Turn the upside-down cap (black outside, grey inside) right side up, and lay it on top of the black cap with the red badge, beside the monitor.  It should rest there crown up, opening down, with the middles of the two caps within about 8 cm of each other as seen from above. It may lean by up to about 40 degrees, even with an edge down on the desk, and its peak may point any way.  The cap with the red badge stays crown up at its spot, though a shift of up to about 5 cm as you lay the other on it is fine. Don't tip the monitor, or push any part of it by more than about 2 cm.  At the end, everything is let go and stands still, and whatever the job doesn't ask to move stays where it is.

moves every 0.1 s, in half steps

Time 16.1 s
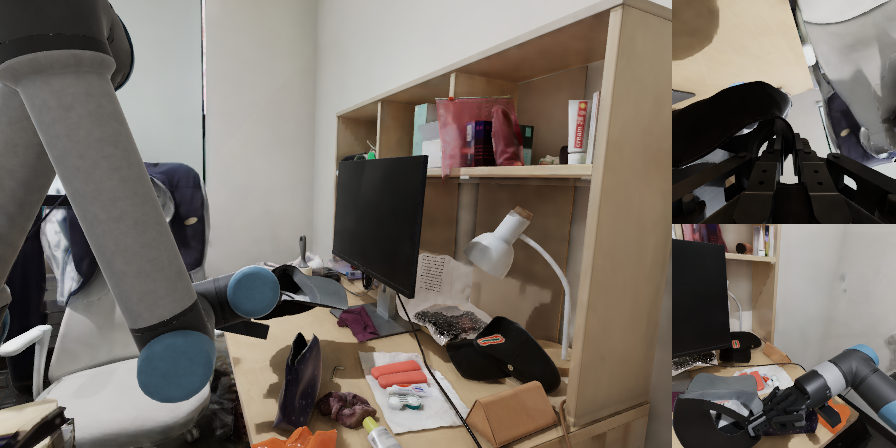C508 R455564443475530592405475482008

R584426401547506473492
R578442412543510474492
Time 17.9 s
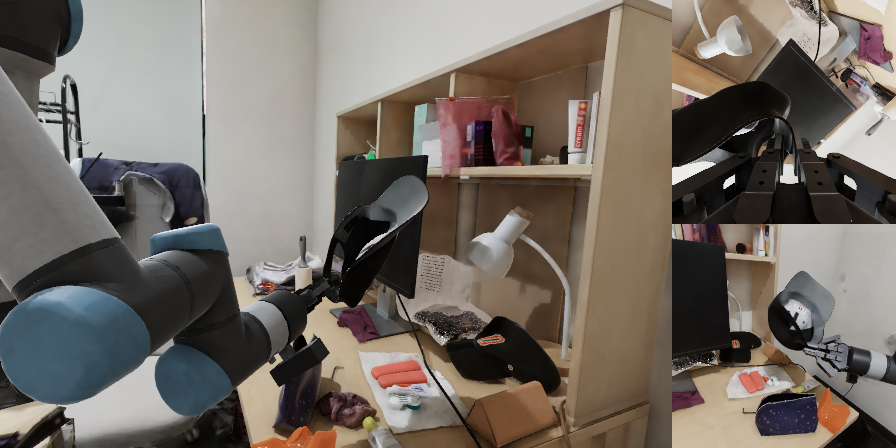C508 R499548401548493587439569539008

R647502415402576368492
R649504425397572372492
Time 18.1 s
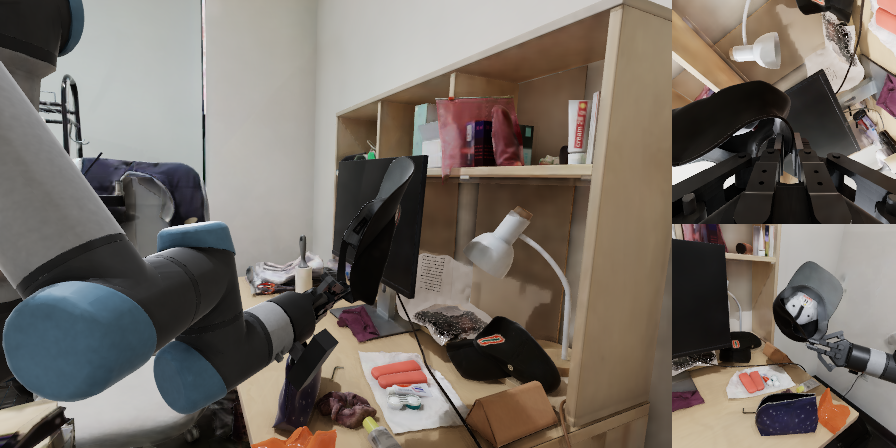C508 R507548397559493581464587533008

R652510439390566379492
R655512450388560388492
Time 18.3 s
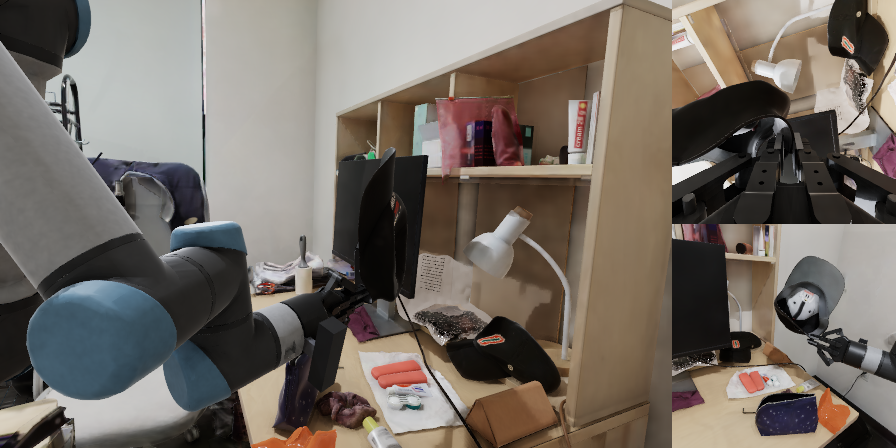C508 R513548393566493575484596522008

R657518462386556397492
R660520472384552405492
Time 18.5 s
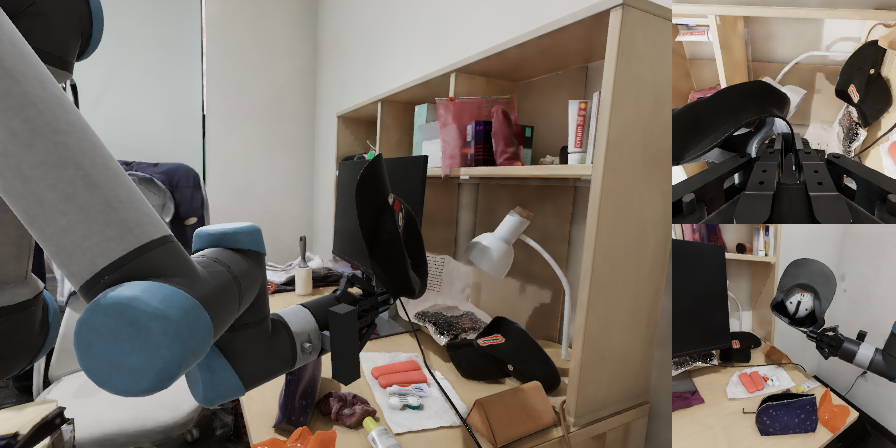C508 R523549390574494568508600500008

R662526483384550416492
R665532493386548422492
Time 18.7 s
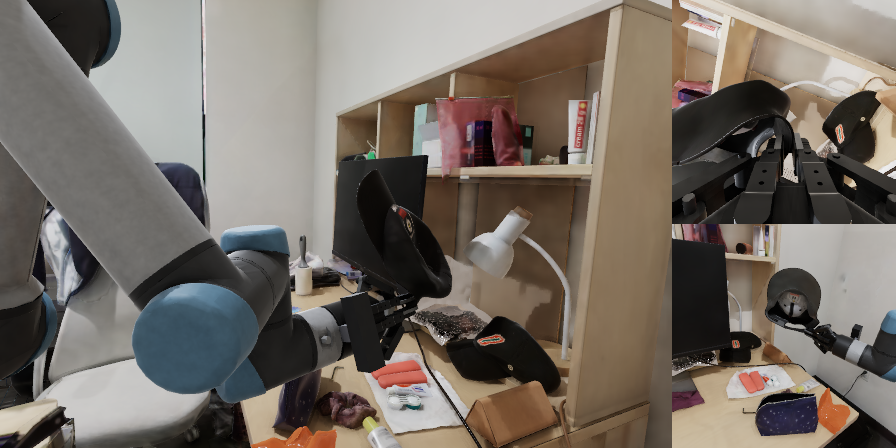C508 R535551388581495559529590468008

R672540506384548430492
R678546515382546435492
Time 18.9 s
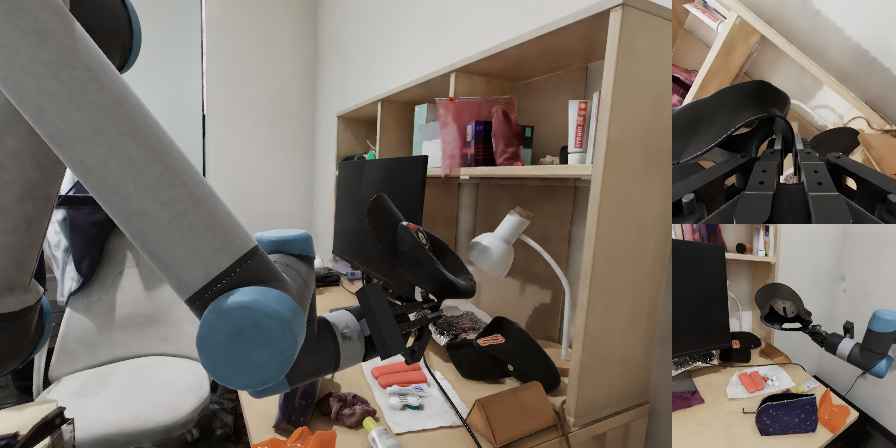C508 R545553388586495551537575445008

R673552522389544443492
R667556530397542452492
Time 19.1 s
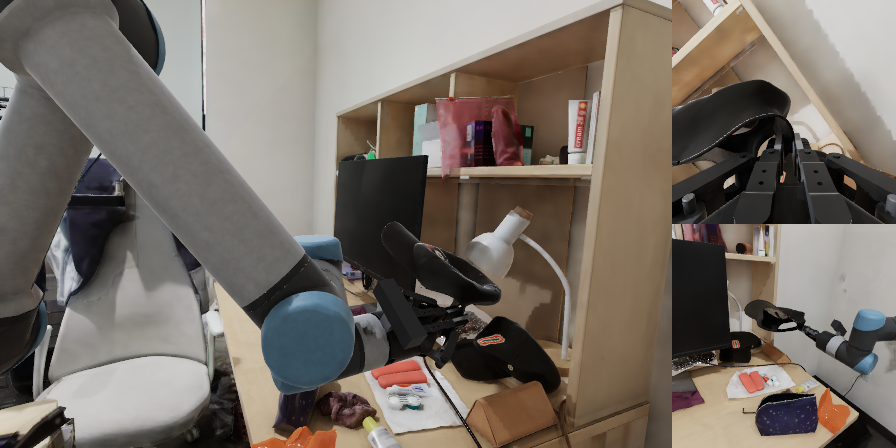C508 R556556389590495544539554426008

R634548529418534463492
R605542527436526473492
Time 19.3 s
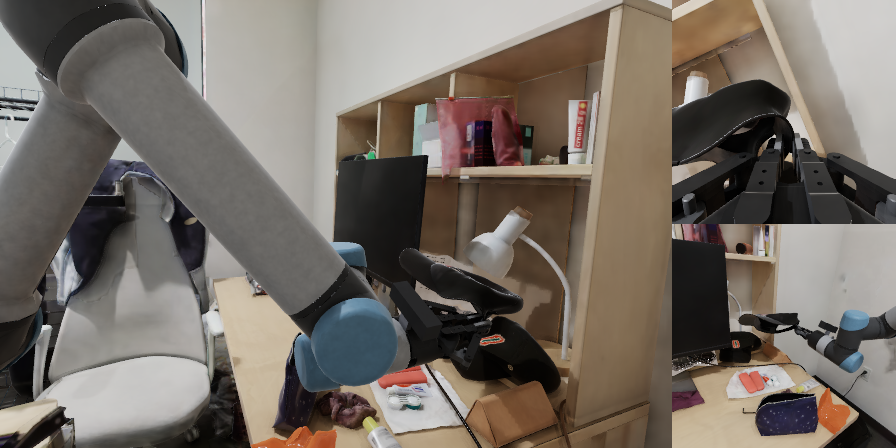C508 R565559391593495538537535414008

R568528519459518483492
R540518513475510491492
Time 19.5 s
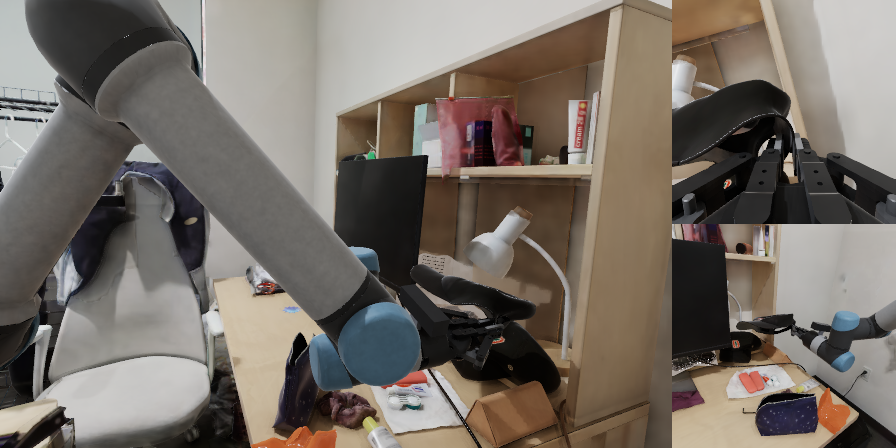C508 R570561392594495534534525409008

R521510510487506495492
R510506506493502497492
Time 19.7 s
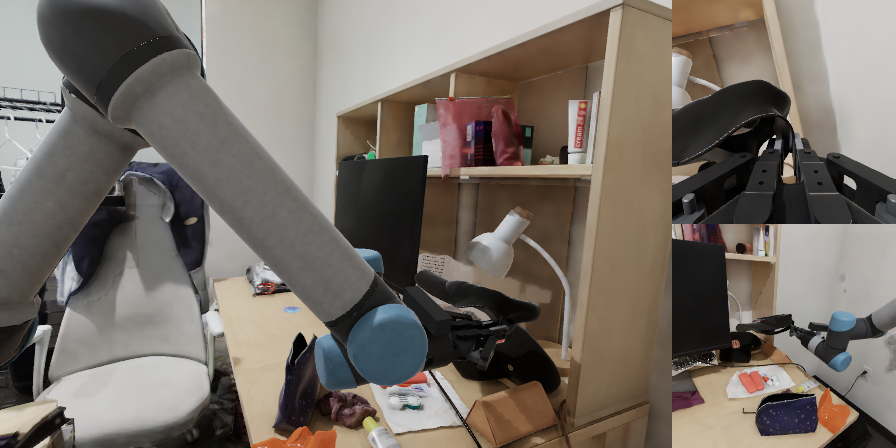C508 R572562392594495533533522408008

R503502505
R501502504
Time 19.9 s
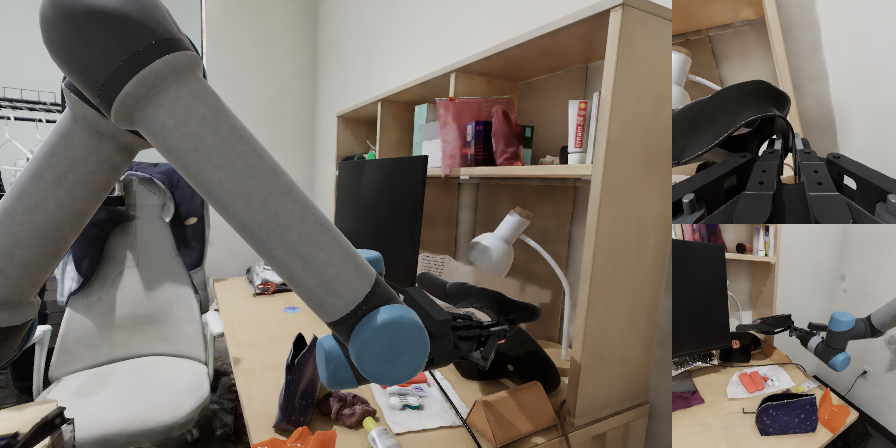C508 R572562392594495533533521408008

hold
hold
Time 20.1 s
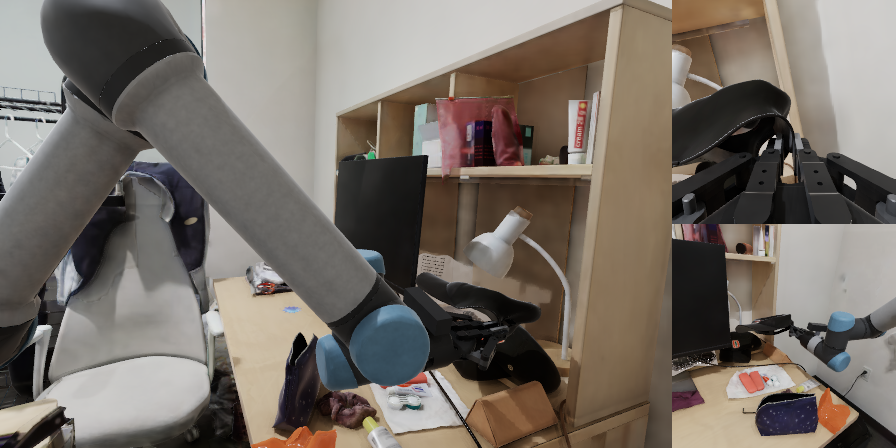C508 R572562393594495533533520408008

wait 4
R508500508498500498493
R516500517496500499493
R544500541489500496493
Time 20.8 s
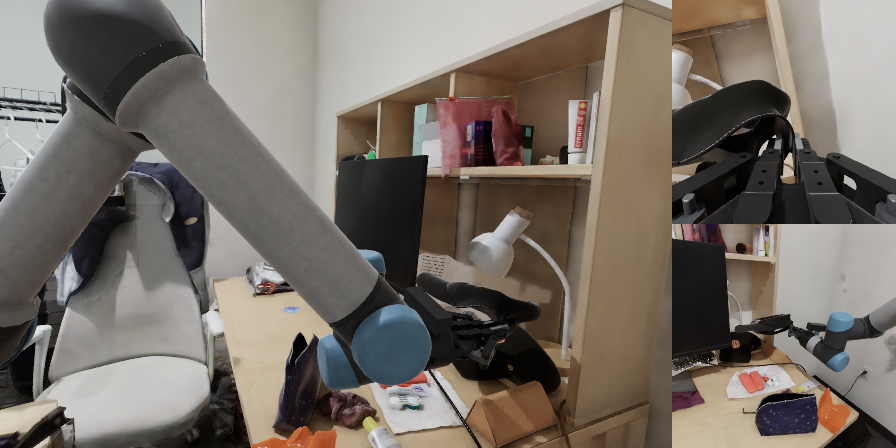C508 R573562394594495533533519408008

R568500562484502493493
R592502581481502490493
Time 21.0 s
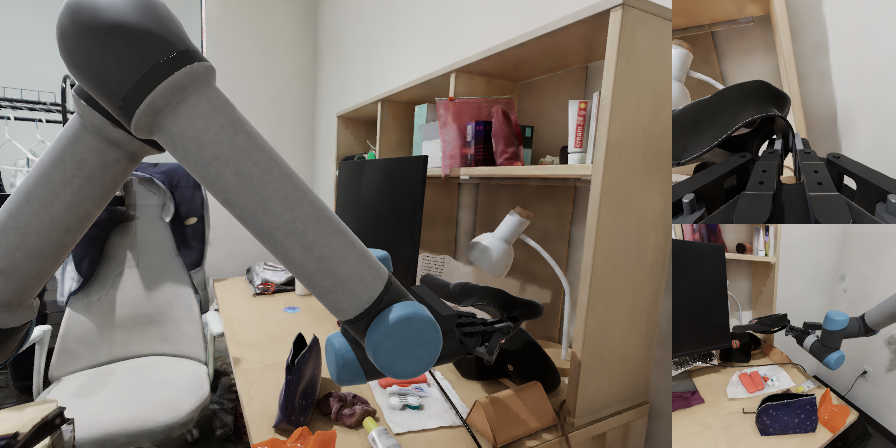C508 R576562397594495533533516407008

R612504593481502488493
R623506599485502489493
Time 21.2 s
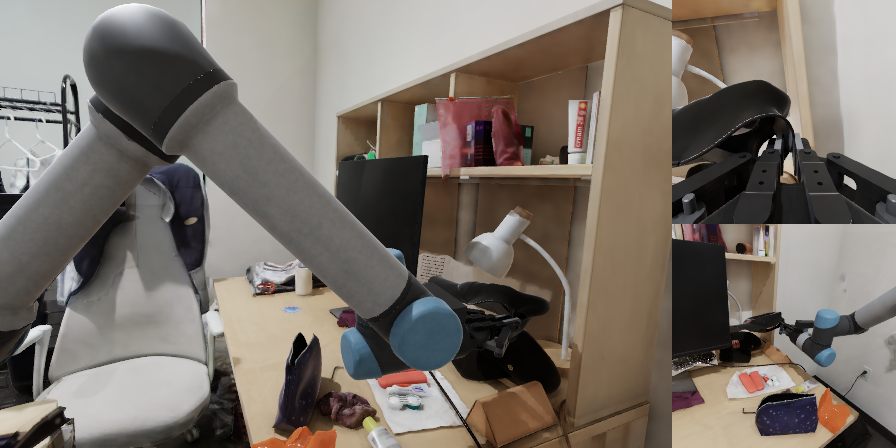C508 R581562401594494533533513407008

R632508601489500488493
R634520592497500488493
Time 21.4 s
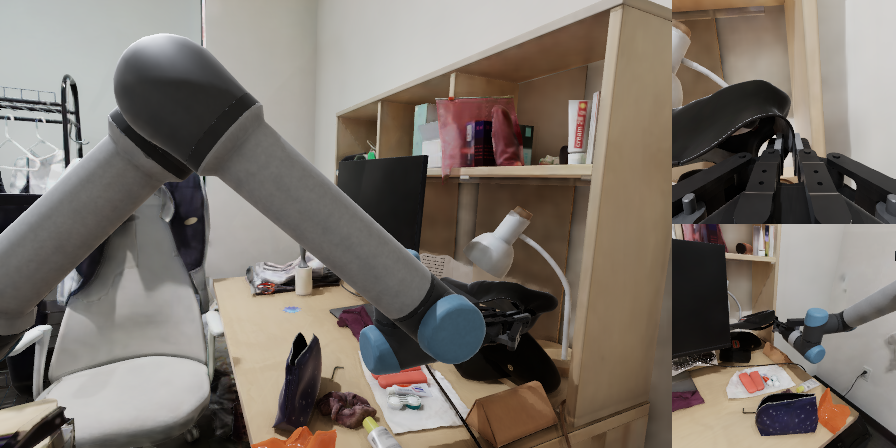C508 R589562407594492533533509406008

R632530585506500488493
R619546571508500492493
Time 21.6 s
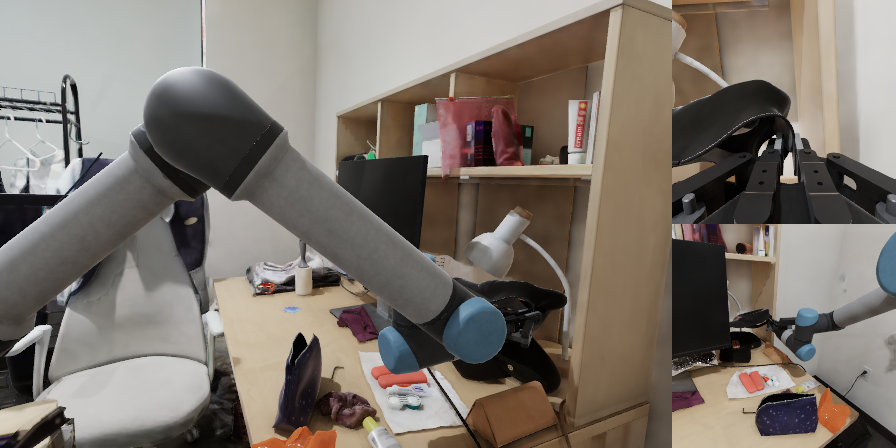C508 R599564414594489533534508406008

R604560560507500494493
R579570548
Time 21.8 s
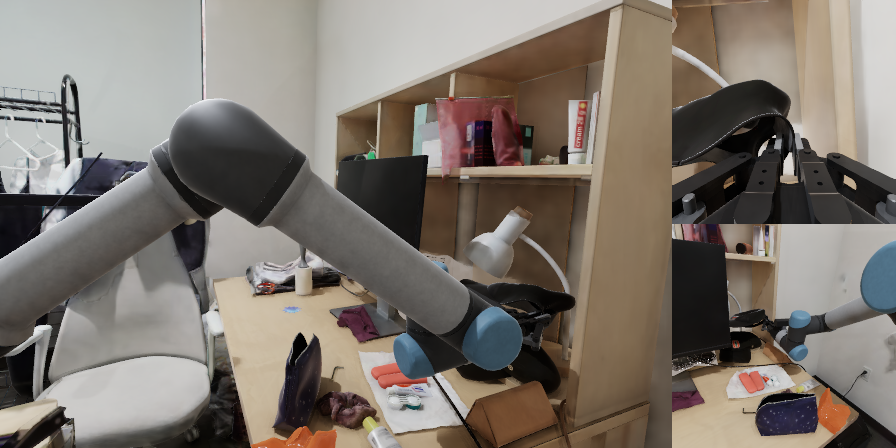C508 R606567418594487533534509406008

R558578538502500502493
R535580527495502507493
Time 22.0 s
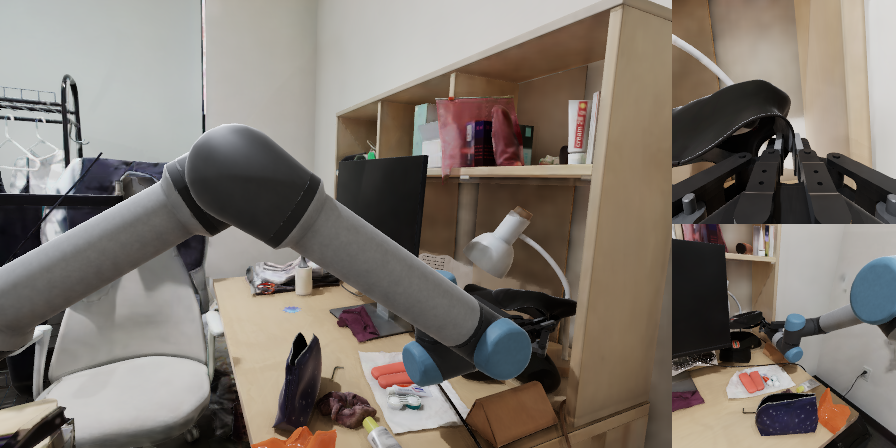C508 R610571420594487533534510406008

R517580519491504512493
R505572511485508516493
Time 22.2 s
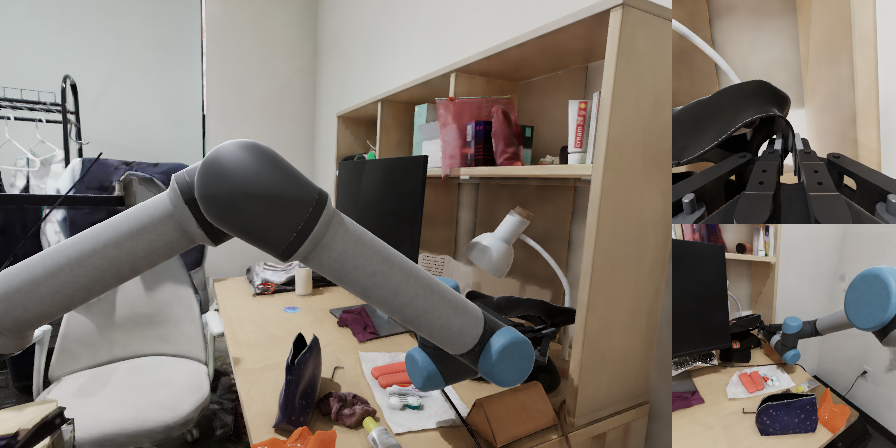C508 R611576421594489532533509406008

R497566507482510519493
R495556503480512519493
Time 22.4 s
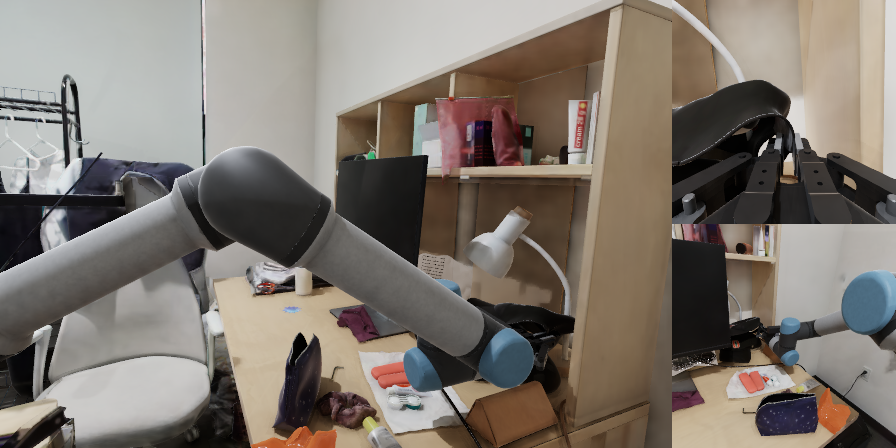C508 R611580422595494531531507405008

R493550504480512519493
R493544504480514519493
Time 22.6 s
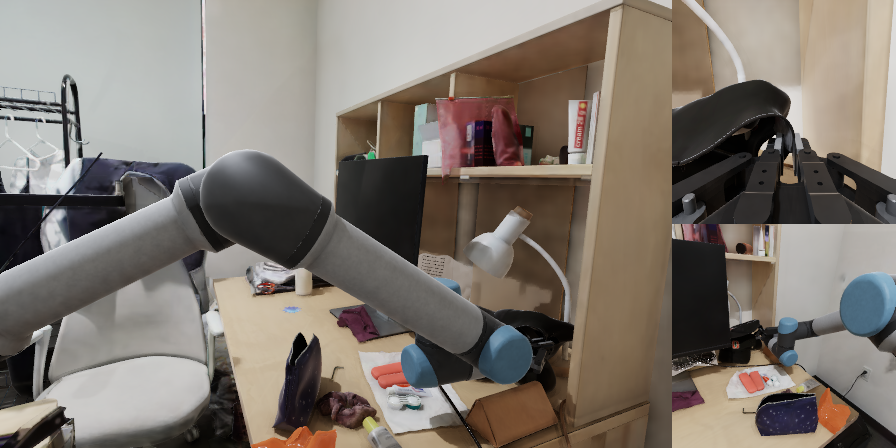C508 R611582422596497529529505404008

R491540504482514519492
R490538502484514518492
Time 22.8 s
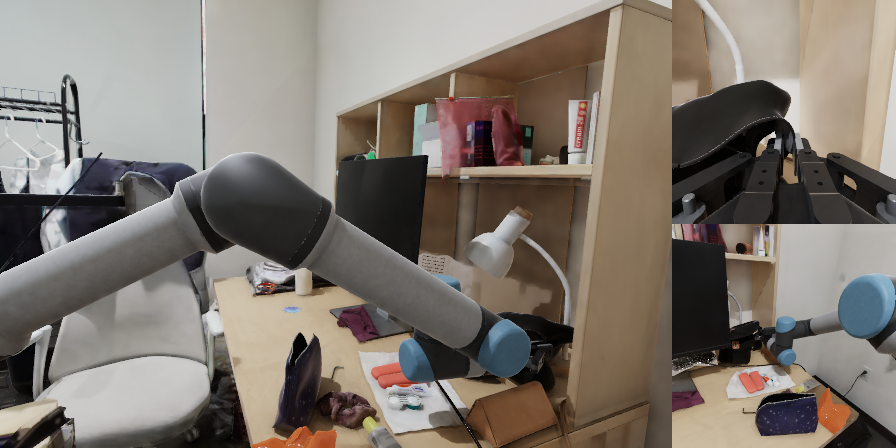C508 R610584422597502526526502403008

R488536503486514518492
R488534503486514518492
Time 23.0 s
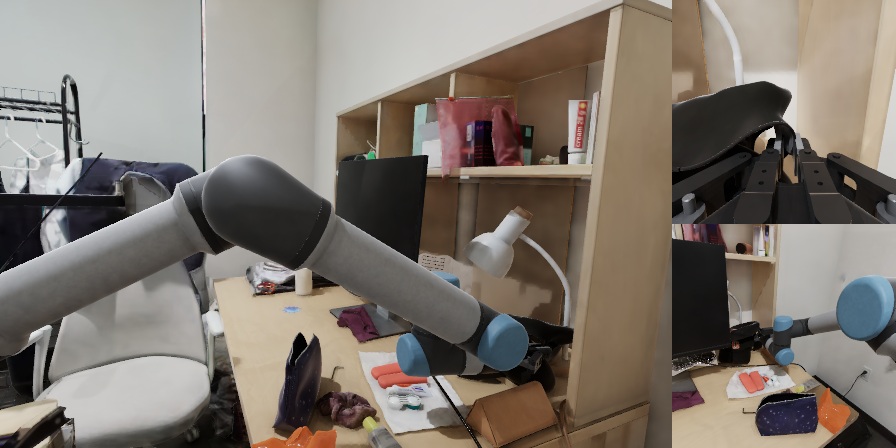C508 R610586423597507522522499403008

R488530503487514515492
R490526502489514515492
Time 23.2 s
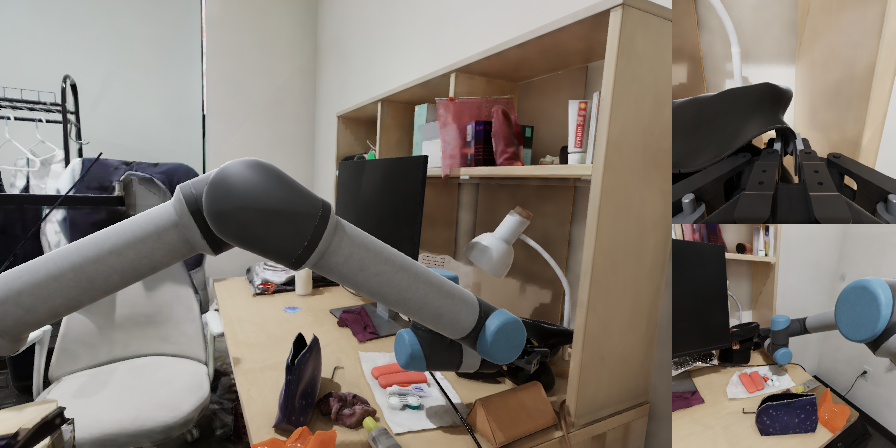C508 R609587423598510519520498402008

R490524502491512512492
R492520502492510510492
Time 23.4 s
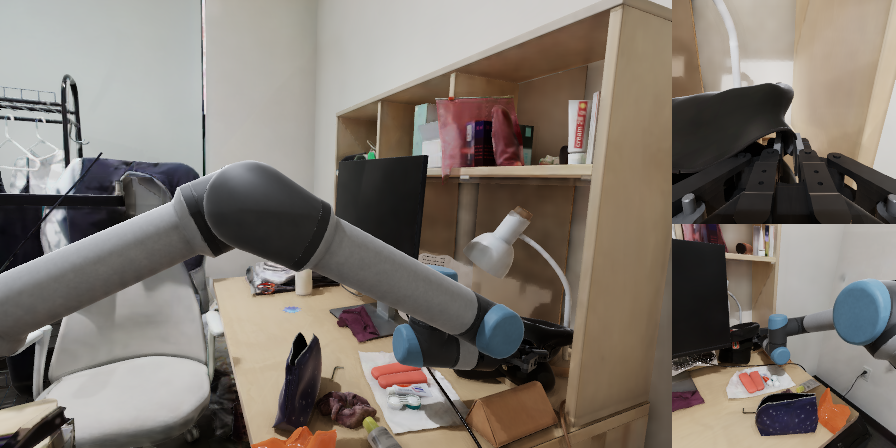C508 R609588423598513516517496402009

R494516499494506508492
R496514499495504505492
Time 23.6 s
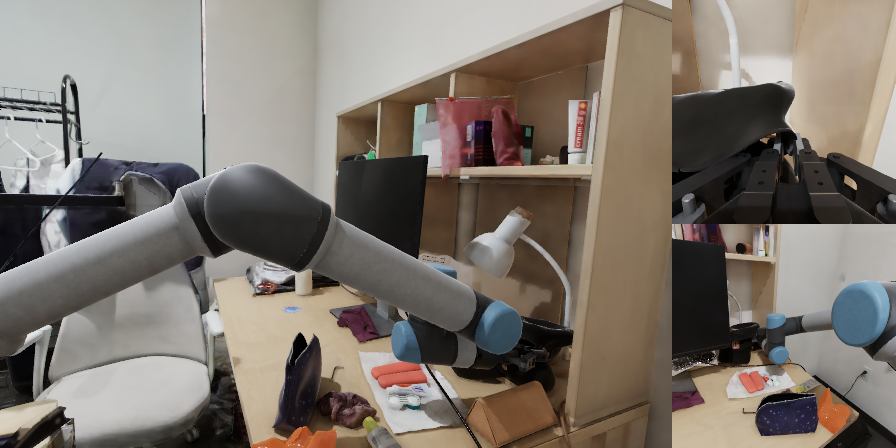C508 R609588423598514515516496401009

R495514497
R497514497
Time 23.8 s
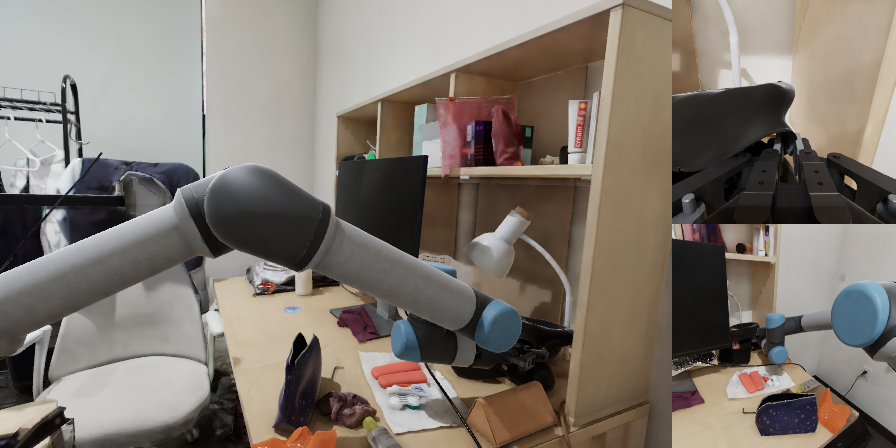C508 R609588424598514514515495401009

R497514497
R497512497
R497512495
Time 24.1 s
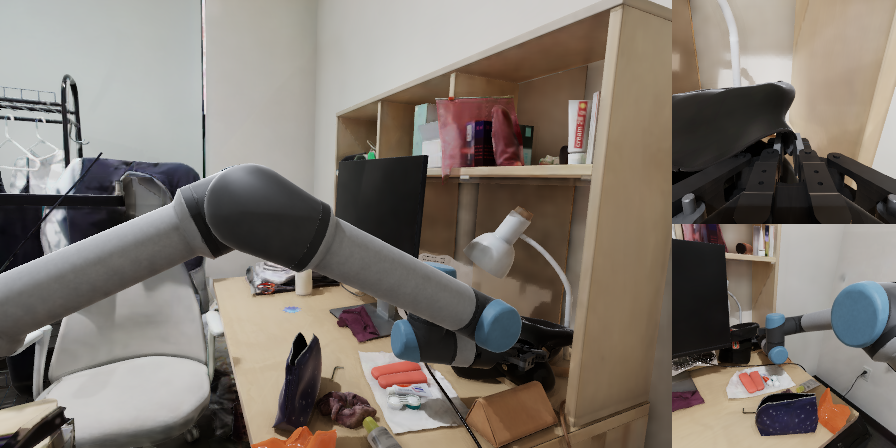C508 R609588424598514514515495401009

R497514495499500504514
R497514495497500507500
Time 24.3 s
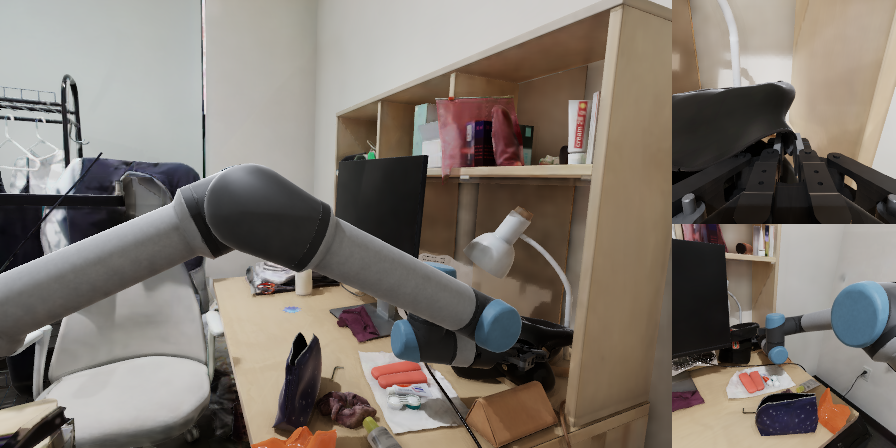C508 R608588424598515514515495401009

R494516493496500509509
R492516492494500512509
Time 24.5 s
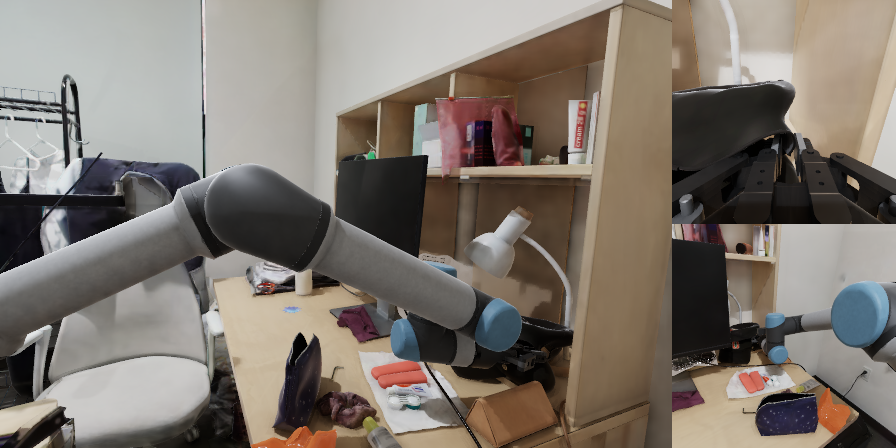C508 R608589424598516514515495401012

R490518490494500512506
R490516490494500512500
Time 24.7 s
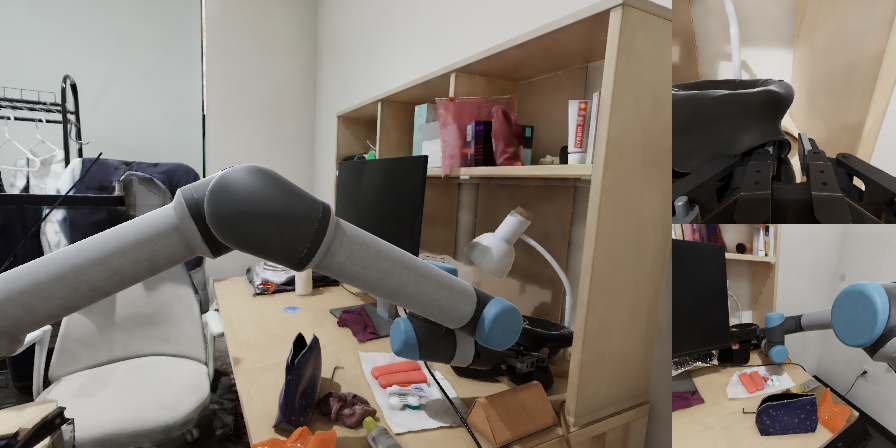C508 R607590423597519514516494401018

R479514490493500514500
R472510492493500516500
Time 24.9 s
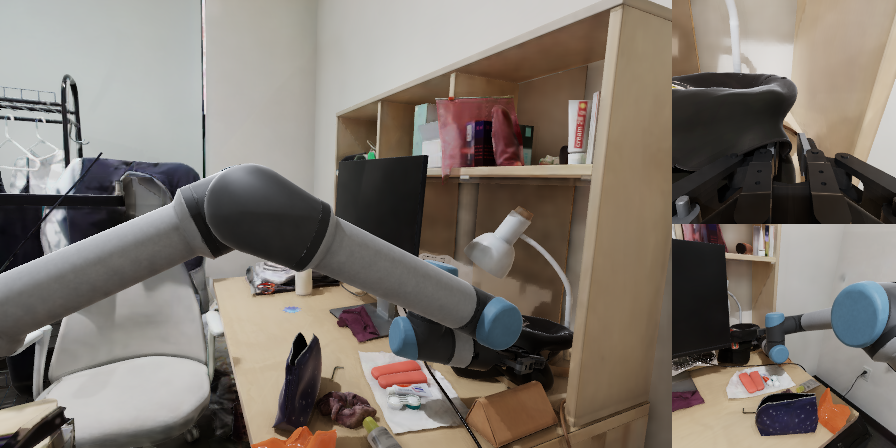C508 R607591423597521514516493402018

R451504493495500515500
R433500495495500515500
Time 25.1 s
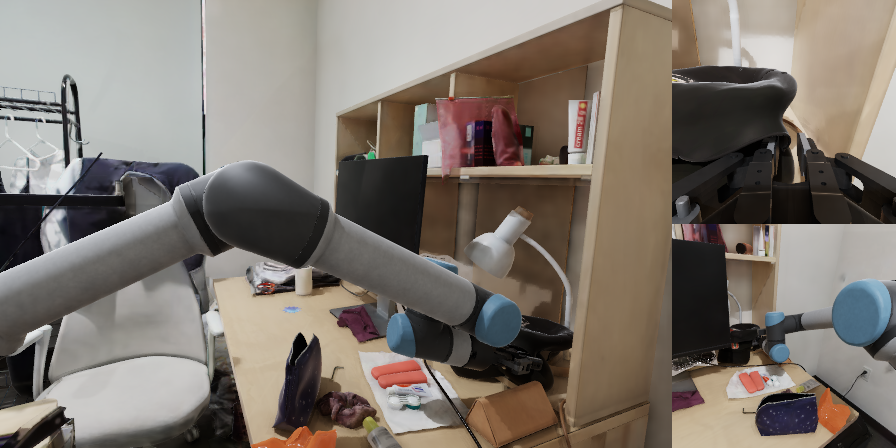C508 R605592423596524514516492402018

R407494497501500512500
R387488497504502509500
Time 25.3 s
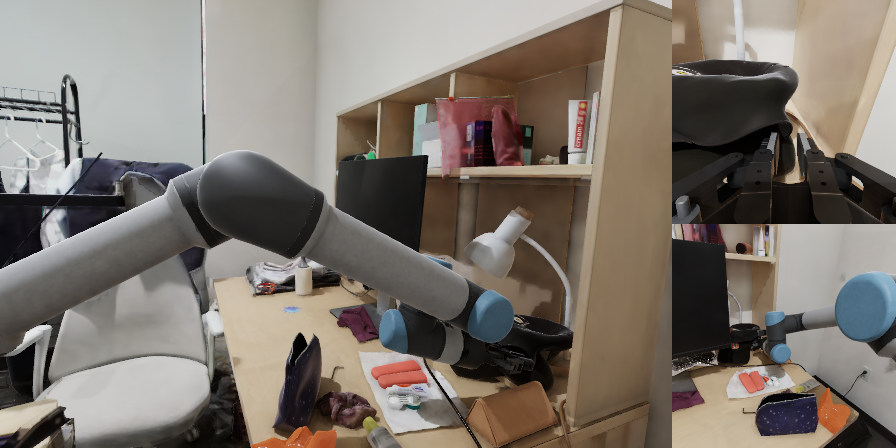C508 R599592422595527514516492402018

R371466493510502506500
R360444489513504505500
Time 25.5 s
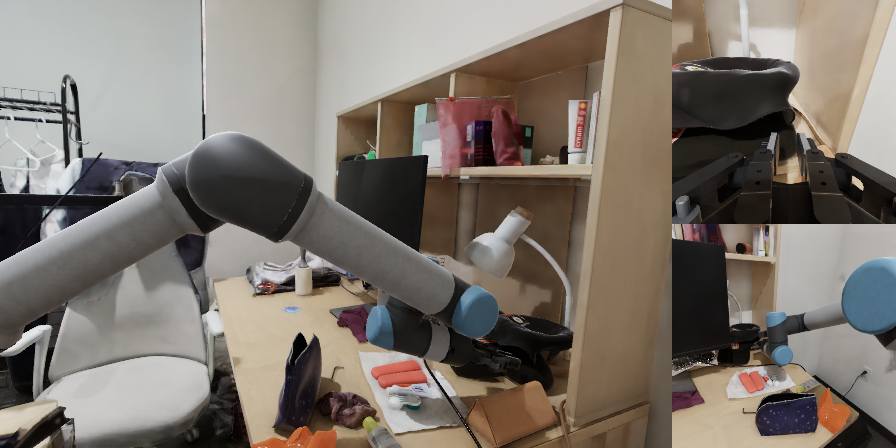C508 R592591422595529514516494401018

R367422485513504501521
R378404485512504499521
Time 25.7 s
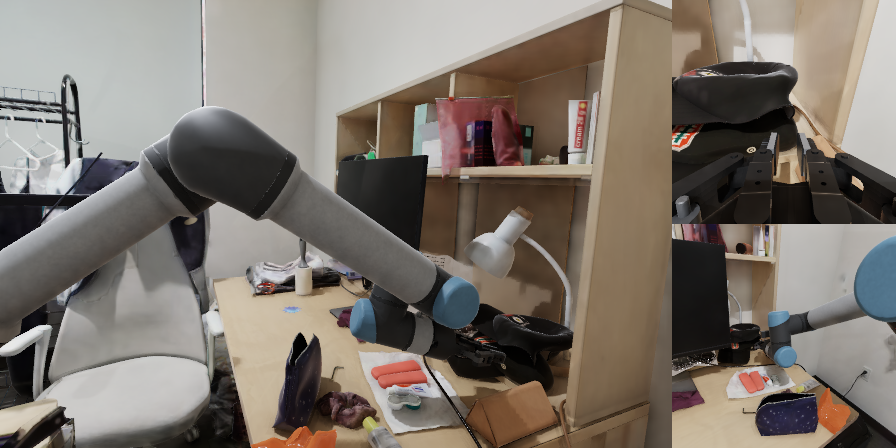C508 R584587422595529514515497401018

R407412486508502498529
R430422489505502497529
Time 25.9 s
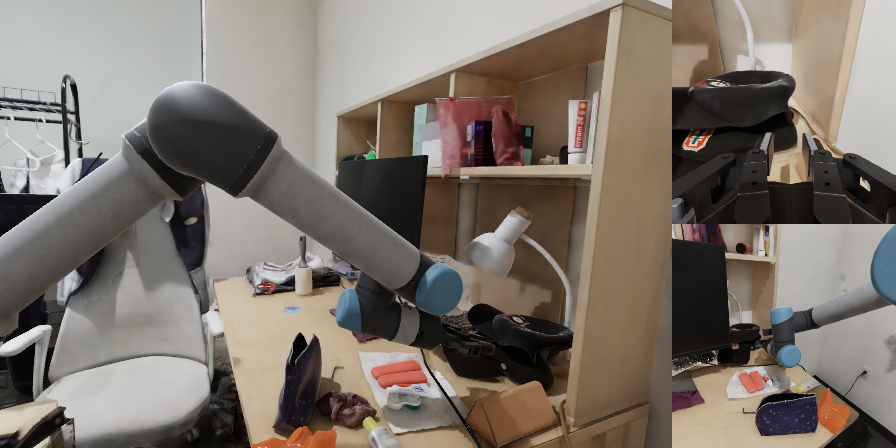C508 R579583421595528514515499401027

R455444492503500497520
R474464496502500500508
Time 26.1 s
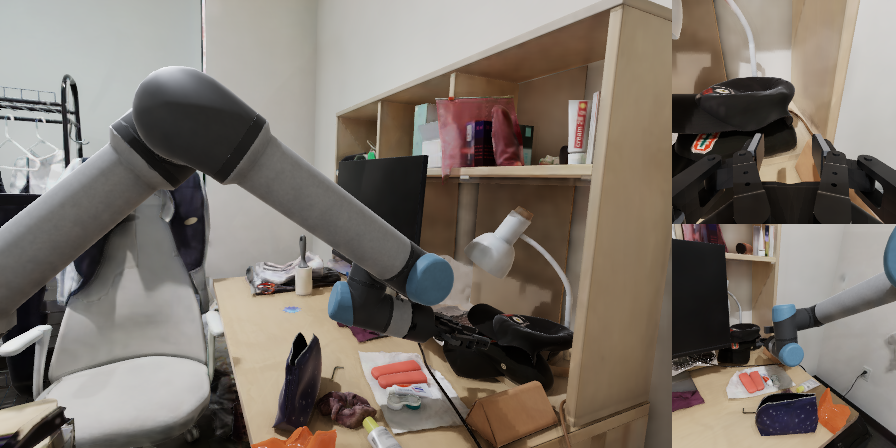C508 R575579420595528514514499401043

R485478497
R491486498
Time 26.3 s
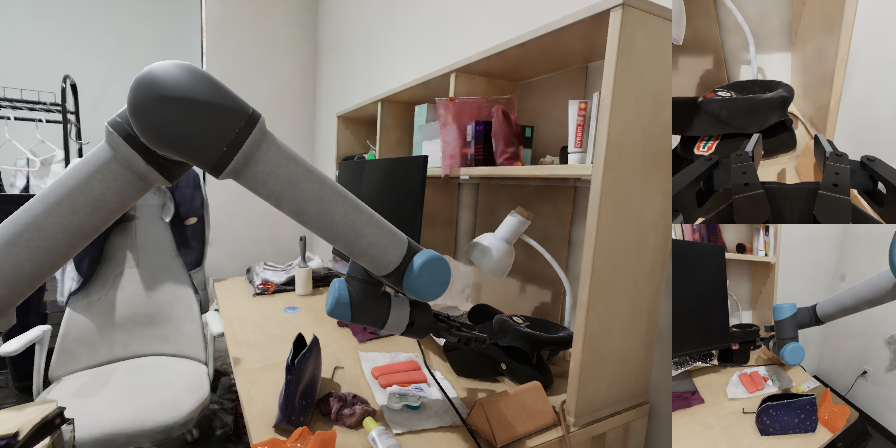C508 R574577420595527514514500401047

R496492499
R496494499
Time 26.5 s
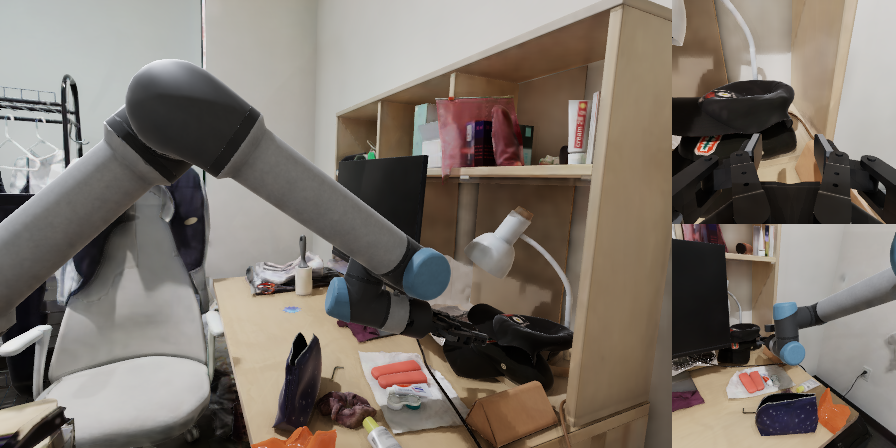C508 R574576420595527514514500401047

R496496499
R498498498
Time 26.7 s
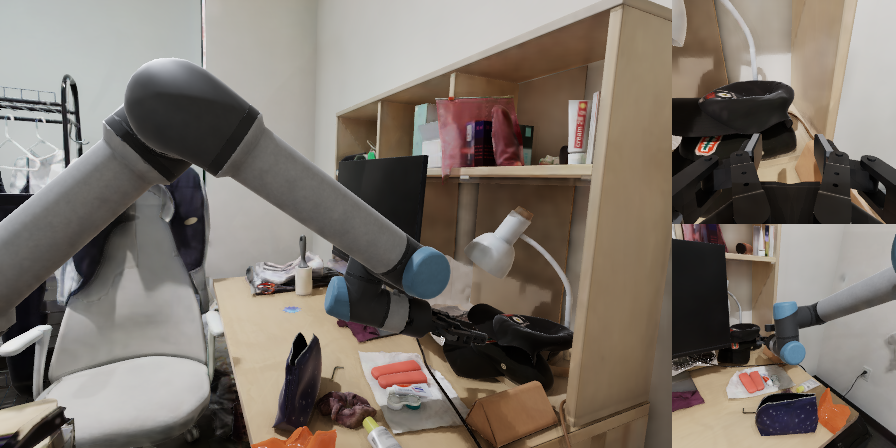C508 R574576420595527514514500401047

hold
hold
